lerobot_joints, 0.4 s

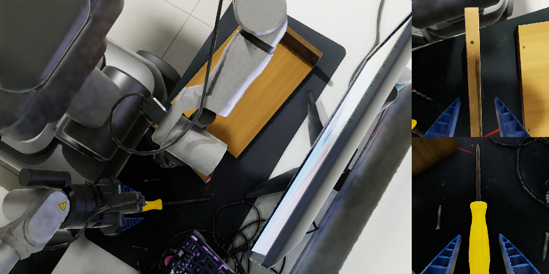R joints -35 -69 97 -128 22 48 -8, 217 -150 23, 46 34 -82, 61 -79 1, 49. L joints -85 26 -96 -97 -94 -66 16, 229 15 60, -20 6 -98, 28 96 0, 43. Camera 385 -123 1209, -10 16 -98, 85 52 0
{"right_j1.pos": -35.3, "right_j2.pos": -68.6, "right_j3.pos": 97.5, "right_j4.pos": -128.0, "right_j5.pos": 21.6, "right_j6.pos": 47.9, "right_j7.pos": -8.1, "right_grip.pos": 49, "left_j1.pos": -84.8, "left_j2.pos": 25.5, "left_j3.pos": -96.4, "left_j4.pos": -97.1, "left_j5.pos": -94.4, "left_j6.pos": -66.5, "left_j7.pos": 15.7, "left_grip.pos": 43}

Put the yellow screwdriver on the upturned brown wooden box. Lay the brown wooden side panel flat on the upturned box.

{"right_j1.pos": -34.5, "right_j2.pos": -67.1, "right_j3.pos": 97.2, "right_j4.pos": -125.6, "right_j5.pos": 22.5, "right_j6.pos": 47.1, "right_j7.pos": -7.4, "right_grip.pos": 49, "left_j1.pos": -83.7, "left_j2.pos": 24.6, "left_j3.pos": -97.2, "left_j4.pos": -96.1, "left_j5.pos": -95.4, "left_j6.pos": -65.6, "left_j7.pos": 15.8, "left_grip.pos": 44}
